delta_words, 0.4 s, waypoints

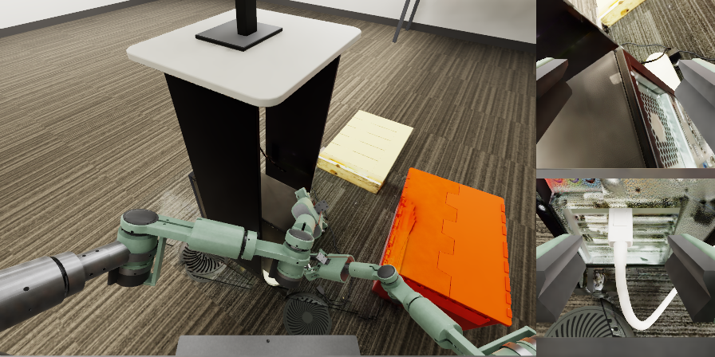R 151 959 445, -60 69 42, 57 0 82, 51. L 146 664 503, 25 64 73, 52 55 -65, 62. Base. Camera 1256, 0 73 68, 100 0 0

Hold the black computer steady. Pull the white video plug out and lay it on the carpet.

R left 29 down 25 away 15 tipnear 1 tipright 1 open 2 L left 18 down 25 away 16 tipaway 0 open 2
